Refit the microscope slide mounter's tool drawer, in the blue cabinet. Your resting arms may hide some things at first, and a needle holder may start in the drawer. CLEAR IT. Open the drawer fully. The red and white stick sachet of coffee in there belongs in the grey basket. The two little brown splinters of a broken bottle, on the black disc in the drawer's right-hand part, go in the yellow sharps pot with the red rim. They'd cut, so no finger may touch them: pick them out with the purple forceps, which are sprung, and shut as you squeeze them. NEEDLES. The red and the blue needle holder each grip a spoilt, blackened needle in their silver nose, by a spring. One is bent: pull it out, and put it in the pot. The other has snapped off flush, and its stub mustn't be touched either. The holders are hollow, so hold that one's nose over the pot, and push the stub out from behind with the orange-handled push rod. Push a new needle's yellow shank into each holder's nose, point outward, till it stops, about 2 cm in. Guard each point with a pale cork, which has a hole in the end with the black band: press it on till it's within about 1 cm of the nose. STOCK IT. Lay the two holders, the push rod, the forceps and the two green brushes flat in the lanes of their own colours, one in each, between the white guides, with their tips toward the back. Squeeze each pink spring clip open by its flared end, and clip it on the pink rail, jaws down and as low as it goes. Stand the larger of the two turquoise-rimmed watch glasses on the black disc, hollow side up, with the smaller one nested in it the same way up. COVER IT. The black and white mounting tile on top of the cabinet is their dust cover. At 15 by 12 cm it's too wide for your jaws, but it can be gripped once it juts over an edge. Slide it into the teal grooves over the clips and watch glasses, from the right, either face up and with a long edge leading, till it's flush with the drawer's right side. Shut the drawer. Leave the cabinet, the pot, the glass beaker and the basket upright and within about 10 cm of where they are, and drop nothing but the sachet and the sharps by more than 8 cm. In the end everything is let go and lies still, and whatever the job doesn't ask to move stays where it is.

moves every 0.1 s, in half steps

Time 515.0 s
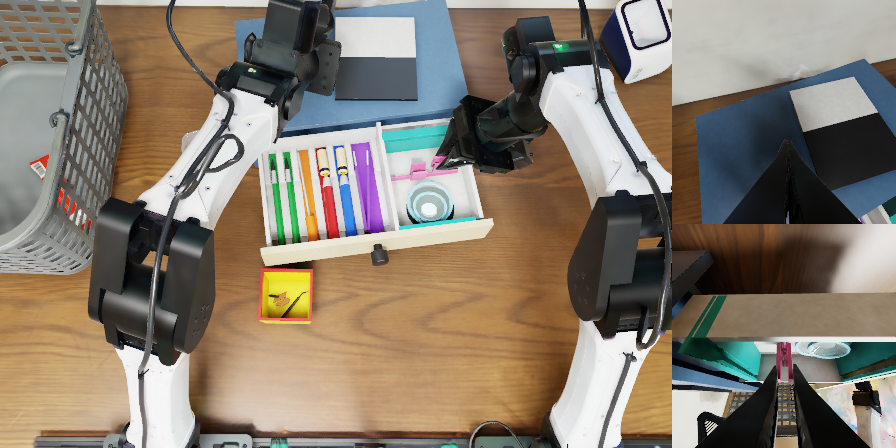C570 R539696345447585495513502401013 L495683383519567572597501474000

R501518502496500497490
R502520499495500498490
R503522498493500499490
R503520498495500498490
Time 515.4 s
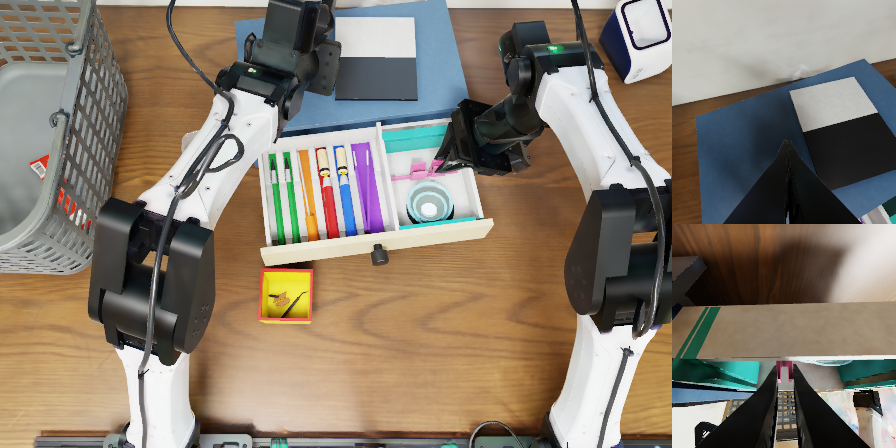C570 R539699345447585493513499401013 L495683383519567572597501474000

R501518497495500498490
R501518497495498498490
R501514497
R502508499
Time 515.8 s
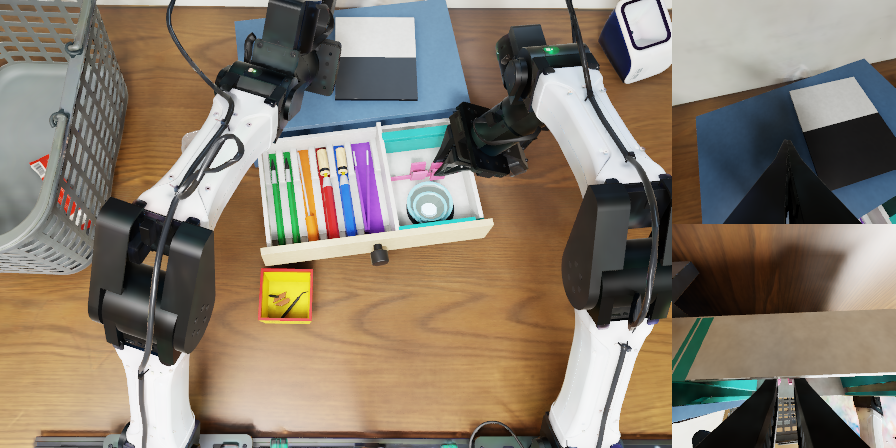C570 R539701345447585491513497401013 L495683383519567572597501474000

R502506499
R502506499
R502506499
R502506499
R502506499
R502506499
R503506498
R503506498
R503504498
R503504498
R503504498
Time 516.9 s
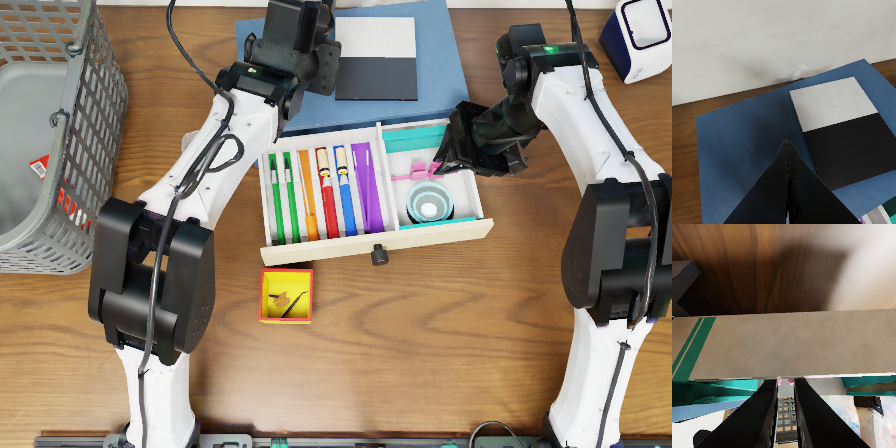C570 R539701345447584491513498401013 L495683383519567572597501474000

R502504499
R501504497
R502504499499500498527 L499496507513500495500
R502504499499500498527 L500492516526500493500
R502502499499500498519 L494510501514500497500
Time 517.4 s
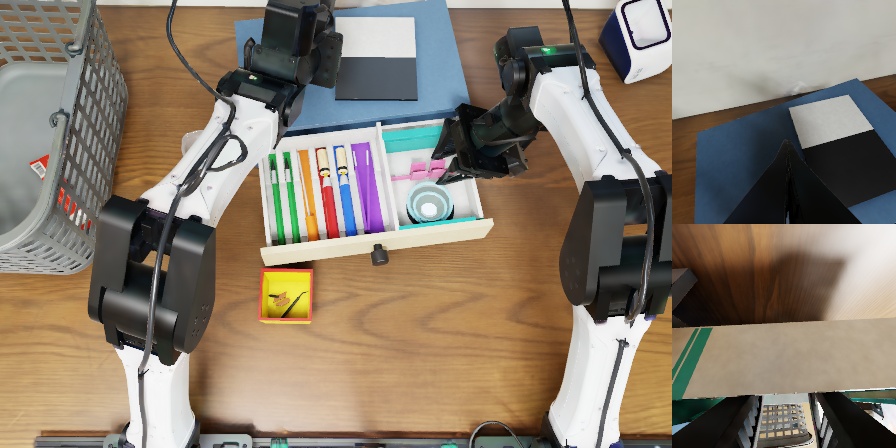C570 R540703345448585490513496401038 L496681387521558579597500474000

R500490500 L489516485
R498486501 L492502486
R497486504 L493498488
R499486503 L493498488
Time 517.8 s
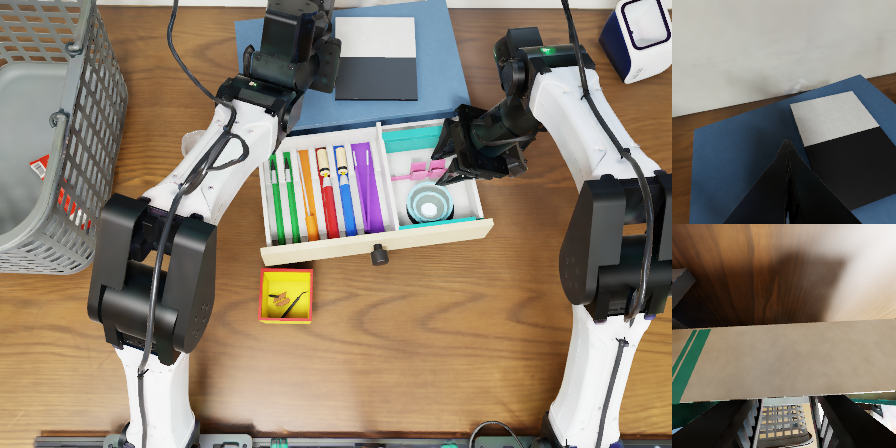C570 R540703345448585489513496401038 L495683386521558579597500474000

R499486503 L493498488
R506462506 L494492490
R512438505 L497486495
R517410522512502505521 L498484497
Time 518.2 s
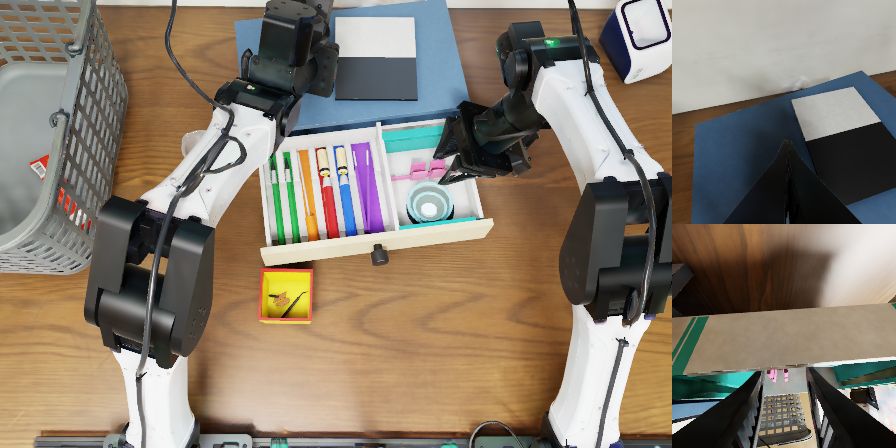C570 R540698344449585487514493401044 L495683385521559578597500474000

R526394534519502505521 L499492498
R533416580548508517511
R534444618573512528500 L500506500
R537454619583510534500 L500504500
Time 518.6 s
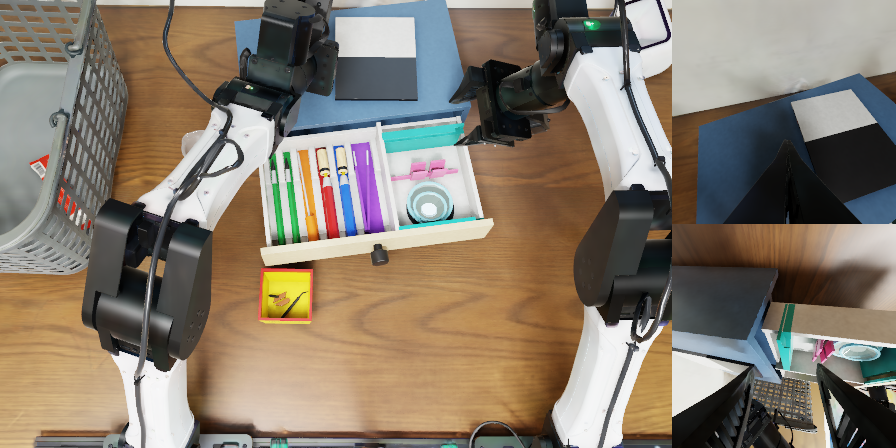C570 R546690360444581515508524403060 L494682385521558579597501474000

R536444592582506536500
R535438586586498534500
R535436586587492532500
R537452607592490524500
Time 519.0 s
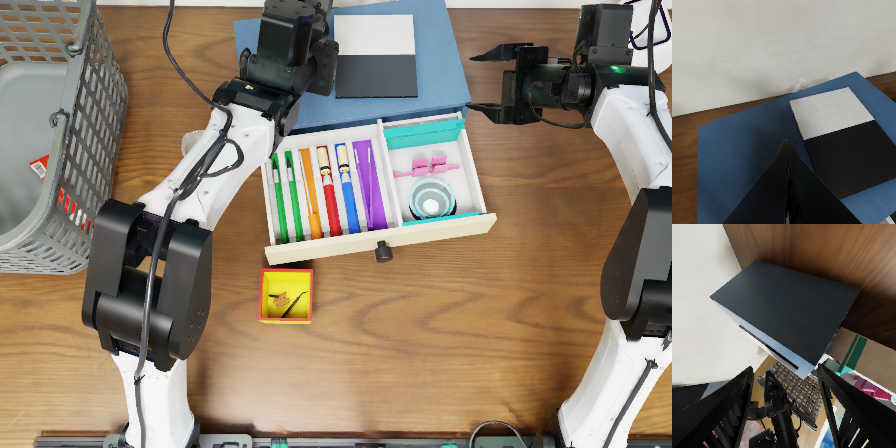C570 R552687376432555548500566425061 L494682385521558579597501474000

R547462641603492516500
R550492621597490510500
R543550577575484511500
R530574533555480508500
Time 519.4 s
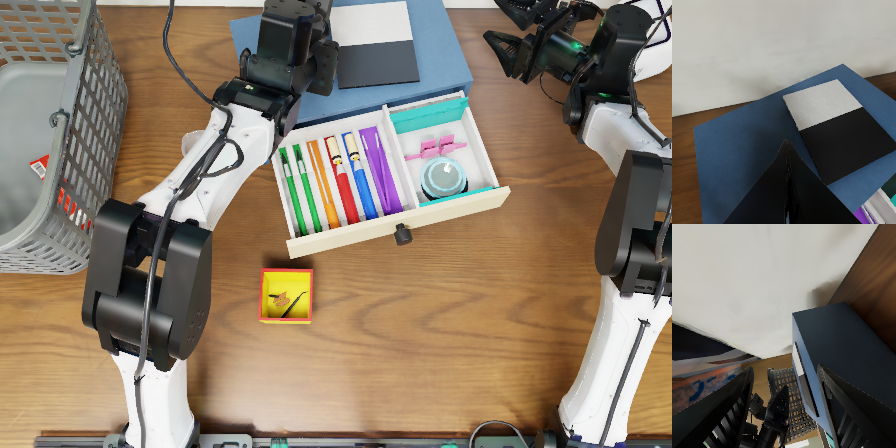C570 R561686398430513570500598482061 L494682385521558579597501474000

R520568507541480504500
R509528492523484503500
R503498494511488503500
R502482495505490502500
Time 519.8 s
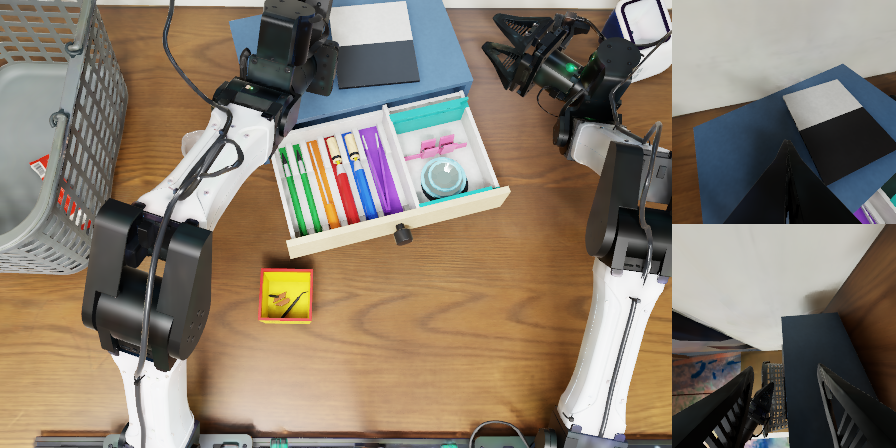C570 R562694399426504567500600494061 L494682385521558579597501474000

R503484496505494502500
R504490495503494501500
R504492495
R505496497
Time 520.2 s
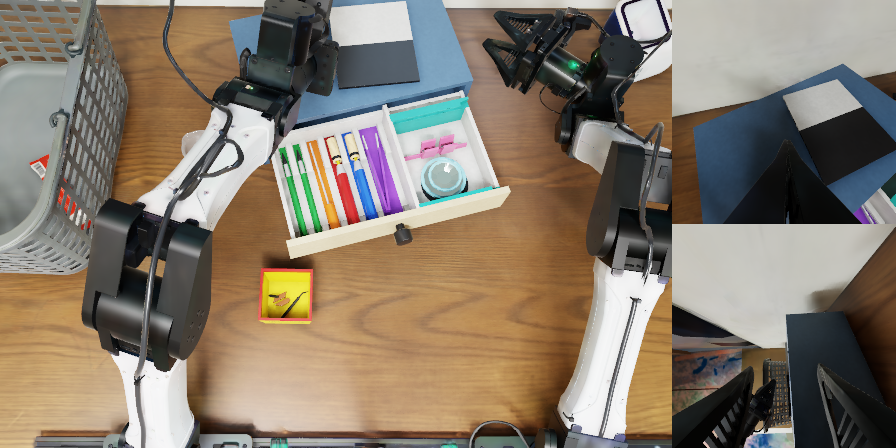C570 R563692398424503565500600496061 L494682385521558579597501474000

R503498498
hold
hold
hold
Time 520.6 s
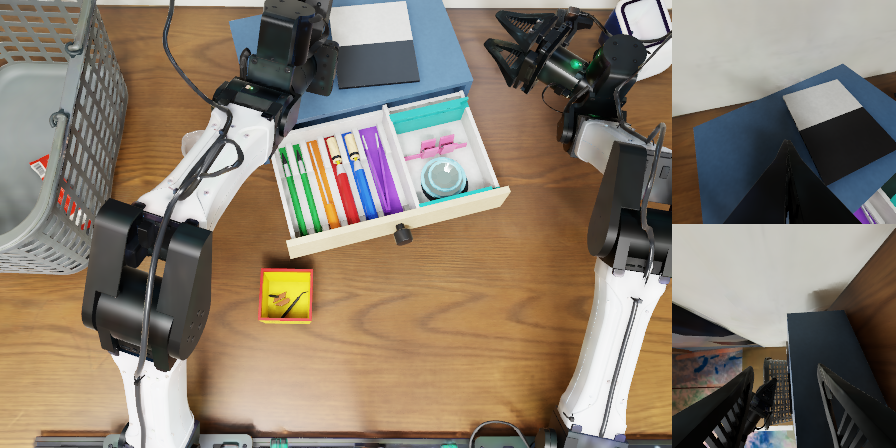C570 R563692398424502565500600496061 L494682385521558579597501474000

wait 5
L507522517
L513544532
L515556540
L516556537
L512538525
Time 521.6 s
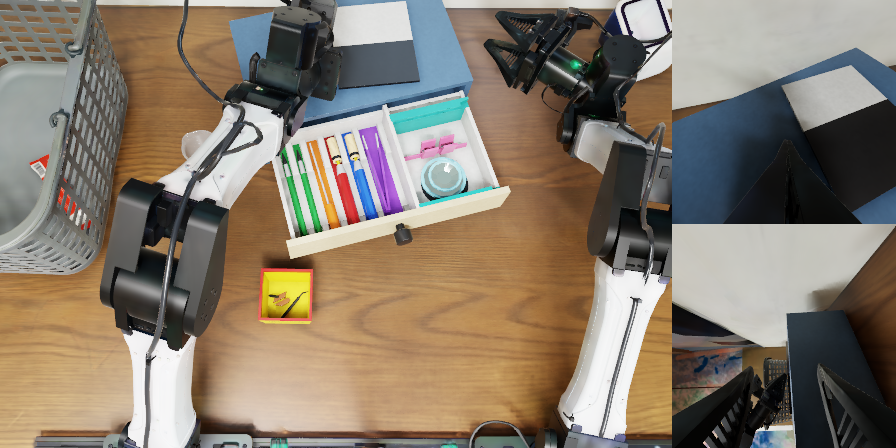C570 R563692398424502565500600496061 L496692389520560577597501474000

L511522519505502497500
L508512514
L507516508
L506514506
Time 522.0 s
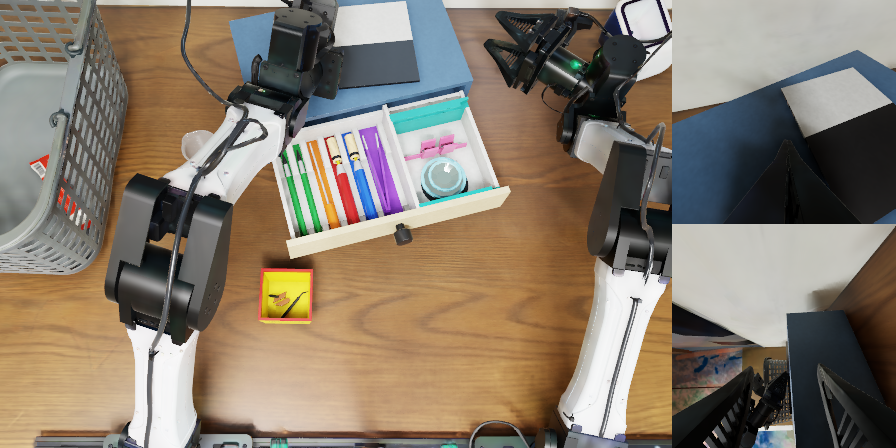C570 R563692398424502565500600496061 L496692390521558579597501474000

L506512506
L506512506
L506512506
L505510504
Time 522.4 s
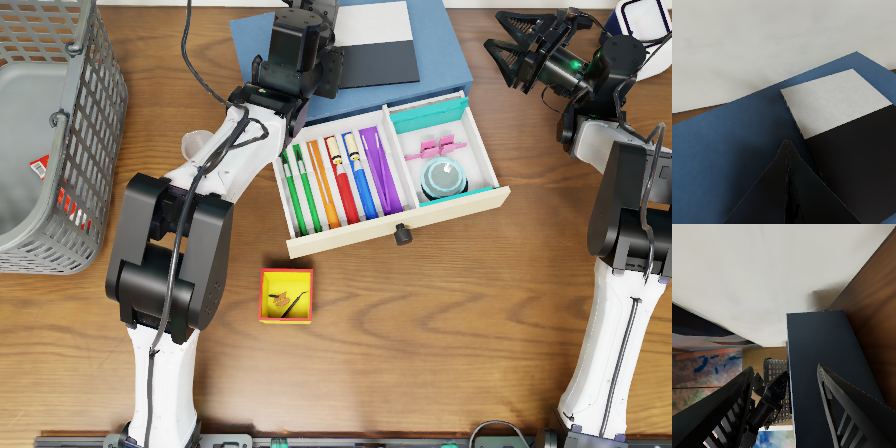C570 R563692398424502565500600496061 L496692391521558579597501474000

L504510503
L503510501
L502510499
L502510499
L499510498
L499510498
L499510498
L499510498
L499510498
L499510498
L499510498
L505502497
L510496497
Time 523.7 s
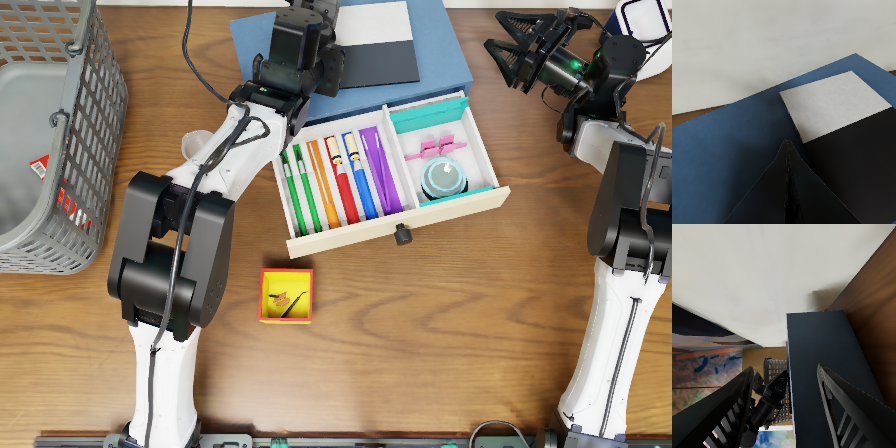C570 R563692398424502565500600496061 L497692391522557579596500473000

L520496498
L530496499
L537496500
L546496500
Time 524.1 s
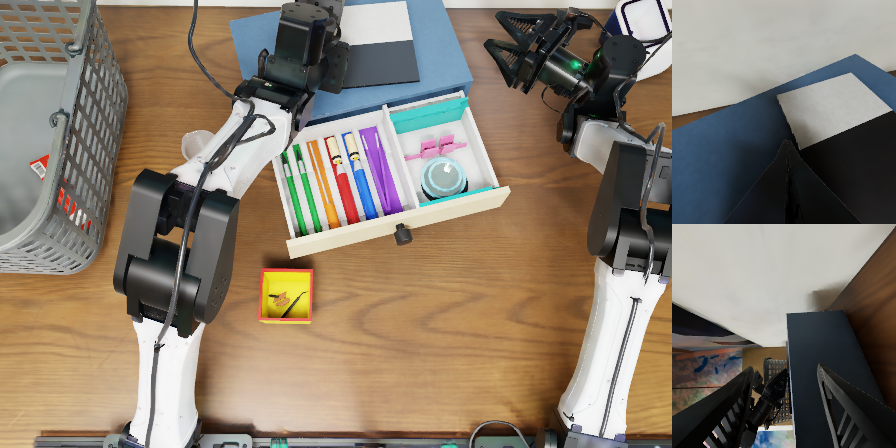C570 R563692398424502565500600496061 L499692393521558579596501473000

L549496498
L551496497
L553496496
L557496495
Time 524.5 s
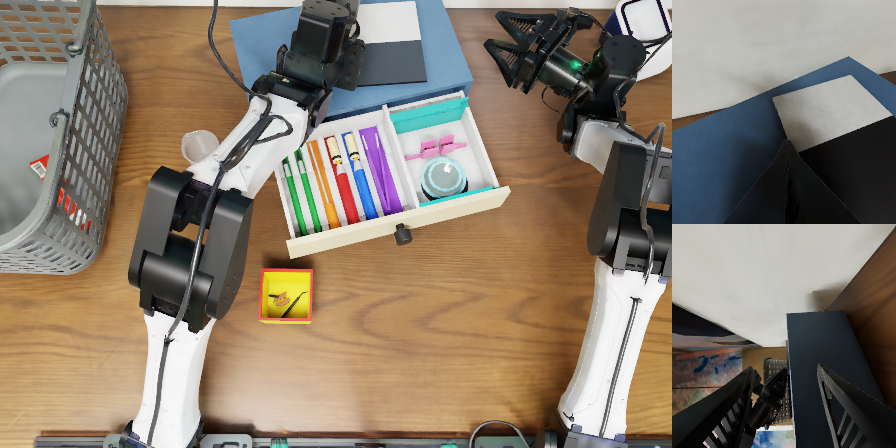C570 R563692398424502565500600496061 L504692394520558579597502474000

L559496495
L558496493
L558496493
L556496494
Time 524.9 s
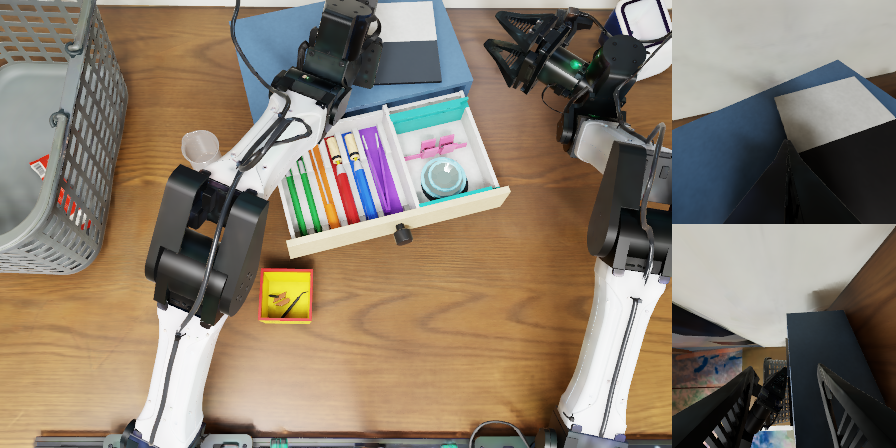C570 R563692398424502565500600496061 L510692395520558579597503474000

L558498493
L558498493
L558496493
L558498493
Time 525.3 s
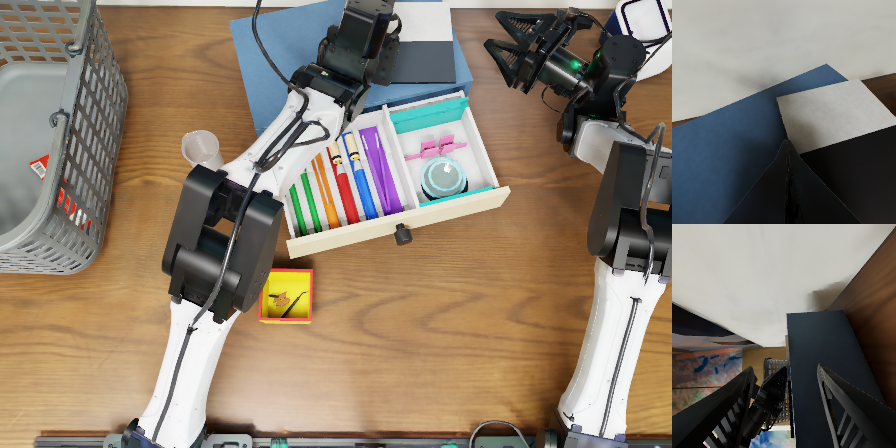C570 R563692398424502565500600496061 L516692396520558579597503474000

L558498493
L558498493
L558498493
L560498492
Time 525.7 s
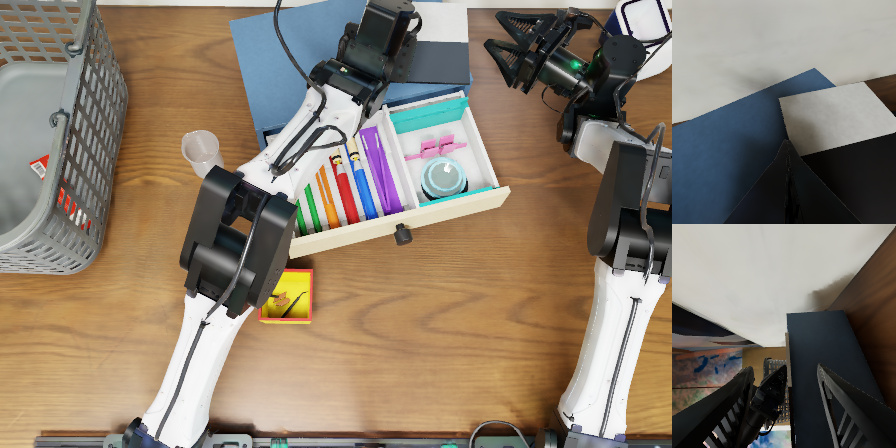C570 R563692398424502565500600496061 L522692397520558579597503474000

L547498490
L534498488
L524498486
L522498486
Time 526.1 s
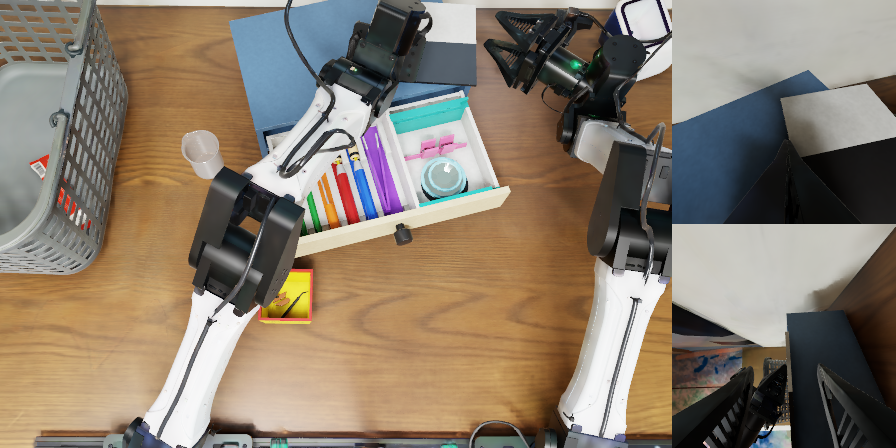C570 R563692398424502565500600496061 L525692397520557580597503474000

L522498486
L522500486
L519498489
L516500491
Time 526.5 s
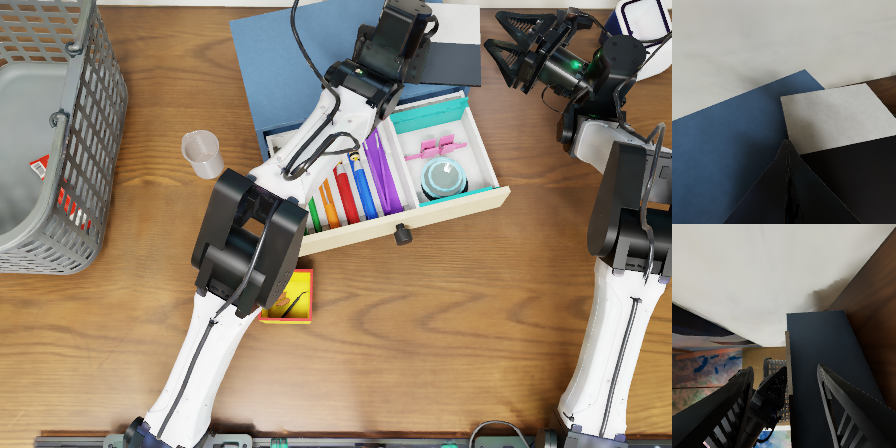C570 R563692398424502565500600496061 L526692396519558579597502475000

L509498495
L503498498
hold
hold
R493500499500510500500 L489478492
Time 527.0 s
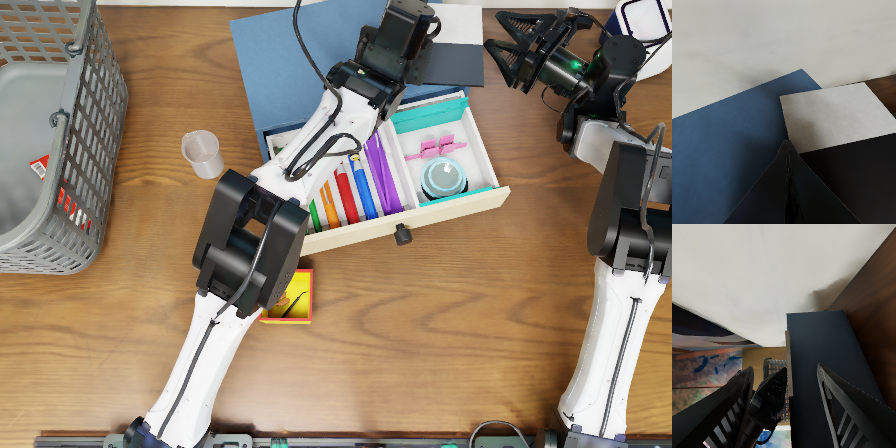C570 R563692398424502565500600496061 L527692396520558579597501475000

R485500497500518500500 L477458488
R476502495498526501500 L464426468
R469488494498530501500 L451394454
R463462500504530500500 L468386435500506504500
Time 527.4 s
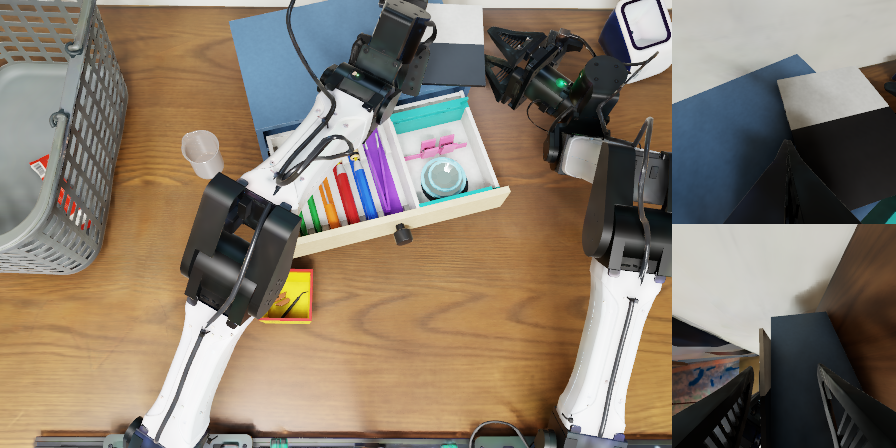C570 R560699396431505573499600492061 L525692388522565573596500471000

R466444505508530498500 L492376429502512503500
R476446514509526500500 L522382421503520505500
R480456518506520499500 L540396416503526505500
R482466521504514500500 L541414410501528506500
